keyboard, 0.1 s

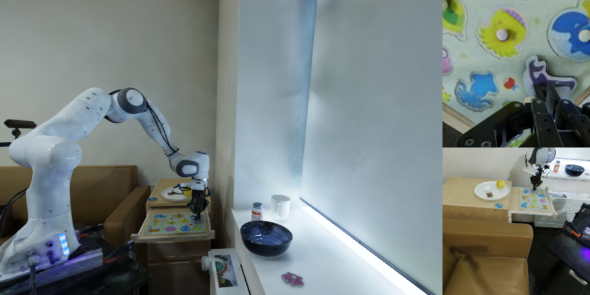R -128 513 1095, -8 100 -4, 75 8 66, 11. Camera 506, 0 13 99, 100 0 0

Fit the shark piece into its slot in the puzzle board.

> x11
